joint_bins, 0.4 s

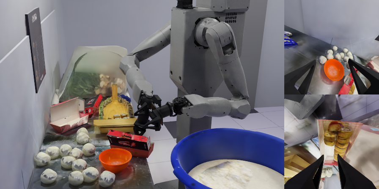R joints -57 -6 96 86 43 -30 84, 435 178 91, 20 -11 -97, 56 83 2, 38. L joints -23 6 19 -125 29 27 1, 492 372 278, 98 6 -19, 11 -96 27, 89. Camera 972 1695 919, -32 -88 -34, -94 35 0

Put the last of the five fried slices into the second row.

136 131 131 123 132 125 124 107 128 128 128 128 128 128 128 253
